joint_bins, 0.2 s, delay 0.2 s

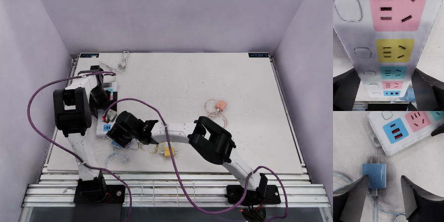R joints 66 133 96 -1 -1 0, 244 248 50, 31 73 -61, 92 -40 0, 52. L joints 5 122 89 -57 1 1, 365 331 23, 0 -3 -100, 7 -100 3, 80. Camera -179 11 962, 52 3 -86, 1 -100 -3

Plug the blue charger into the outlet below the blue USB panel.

129 130 127 131 129 128 158 128 128 128 128 128 128 192
